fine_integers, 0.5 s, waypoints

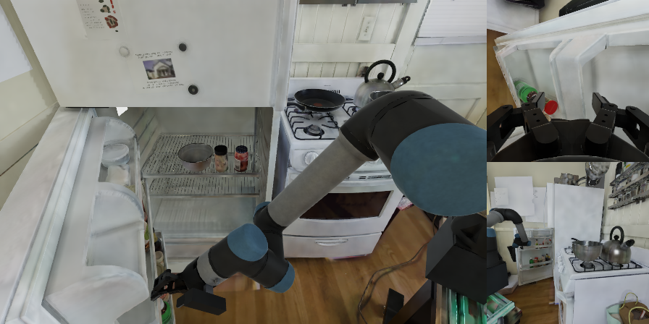R 627 570 -75, 54 47 -70, 53 46 71, 65. Camera 316 696 553, 45 -67 -59, -83 -56 0
62700,56980,-7540,10858,23997,10097,6514

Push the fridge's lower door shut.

64261,57104,-10167,10553,24207,10188,6529
